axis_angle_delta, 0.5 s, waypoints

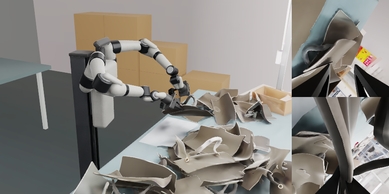R 549 -60 172, 78 26 -57, 21 75 63, 3. L 538 314 146, 36 75 -55, -23 64 73, 34. Base. Camera 777 -1695 844, -25 91 -34, 96 26 0

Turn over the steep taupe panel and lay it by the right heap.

right position: -6.4 6.8 -7.2; rotation: 0.87 0.21 -0.44 28.6; gripper: 0.0
left position: -0.3 -2.0 -0.3; rotation: -0.68 -0.16 0.72 20.6; gripper: 3.5
base: 0.0 0.0 -0.1
